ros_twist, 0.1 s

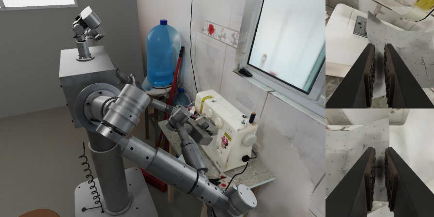R 455 -191 149, 81 18 -57, 14 -98 -10, 8. L 441 -48 144, 83 -27 -48, -3 -90 44, 8. Camera -45 -804 821, 31 77 -56, 93 -38 0

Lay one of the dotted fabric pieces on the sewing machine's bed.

right_twist: {linear: {x: 0.024, y: -0.006, z: -0.025}, angular: {x: 0.16, y: -0.14, z: -0.07}}
right_gripper: {position: 0.000}
left_twist: {linear: {x: 0.023, y: 0.014, z: -0.031}, angular: {x: 0.03, y: -0.13, z: 0.00}}
left_gripper: {position: 0.000}
